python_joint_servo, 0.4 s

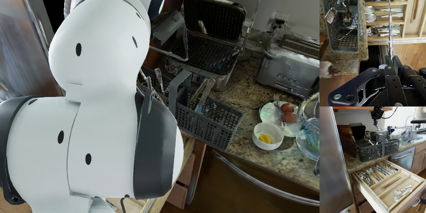R joints 12 1 -3 -103 15 109 -70, 576 152 331, 4 24 -97, -96 26 2, 7. Camera -51 -112 866, 63 17 -75, 27 -96 0
arm.servo_j([0.213, 0.013, -0.047, -1.797, 0.253, 1.900, -1.217])
arm.gripper.move(0.007)

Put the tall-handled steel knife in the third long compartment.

arm.servo_j([0.241, -0.048, -0.016, -1.945, 0.156, 1.926, -1.322])
arm.gripper.move(0.000)
